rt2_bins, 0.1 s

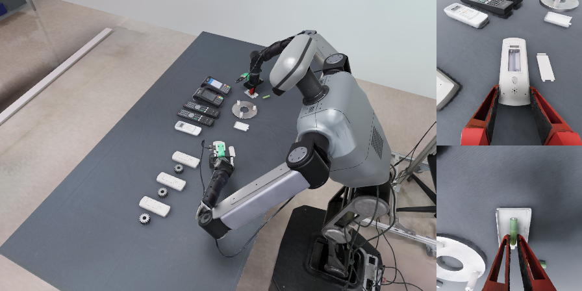R 391 -491 17, 0 0 -100, -44 -90 0, 9. L 371 24 15, 36 -64 -68, -87 -49 -1, 49. Camera 25 835 1167, 26 -59 -76, -91 -40 0

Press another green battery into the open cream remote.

0 128 129 134 128 128 129 254 128 128 128 128 128 128 242
